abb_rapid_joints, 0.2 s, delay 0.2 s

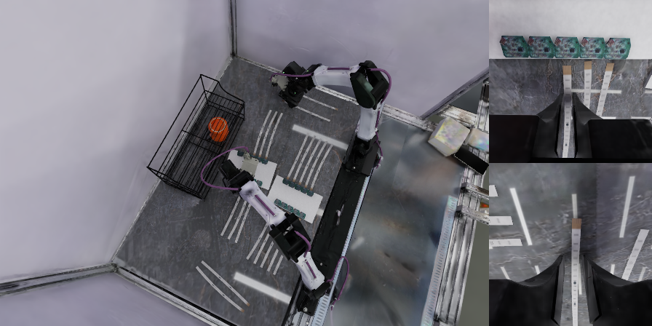R joints -17 113 72 -32 -5 -14, 372 -413 16, 31 0 -95, -4 -100 -1, 22. L joints -27 133 108 -56 16 57, 408 73 32, 0 -33 -95, -100 -7 2, 8. Camera 305 291 1142, 12 -28 -95, -91 -42 1
T_ROB_R: MoveAbsJ [-17.2,113.0,72.0,-32.2,-5.0,-14.0], vmax, fine, tool0;
T_ROB_R: g_MoveTo 22.4;
T_ROB_L: MoveAbsJ [-27.3,132.5,107.7,-55.6,16.2,57.2], vmax, fine, tool0;
T_ROB_L: g_MoveTo 8.2;

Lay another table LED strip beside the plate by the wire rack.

T_ROB_R: MoveAbsJ [-17.0,113.3,72.0,-30.6,-4.6,-13.8], vmax, fine, tool0;
T_ROB_R: g_MoveTo 23.1;
T_ROB_L: MoveAbsJ [-28.0,133.3,106.9,-54.4,14.4,55.8], vmax, fine, tool0;
T_ROB_L: g_MoveTo 0.0;
